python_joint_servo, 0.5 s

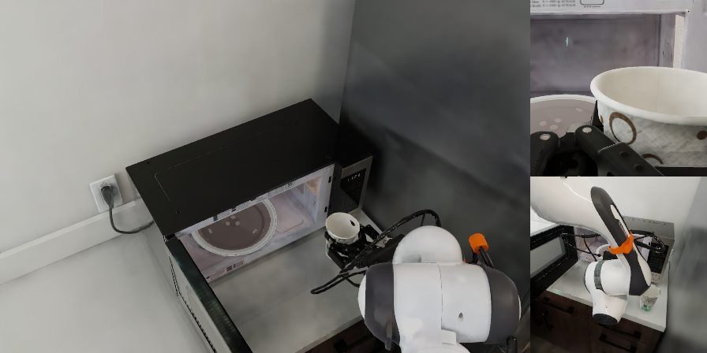R joints -14 24 -17 -134 136 100 21, 633 -182 212, 97 25 4, 25 -97 -3, 77. Camera -77 287 1253, 66 -25 -71, -35 -94 0
arm.servo_j([-0.250, 0.414, -0.299, -2.345, 2.373, 1.737, 0.364])
arm.gripper.move(0.077)

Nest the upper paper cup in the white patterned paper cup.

arm.servo_j([-0.283, 0.341, -0.337, -2.412, 2.480, 1.778, 0.316])
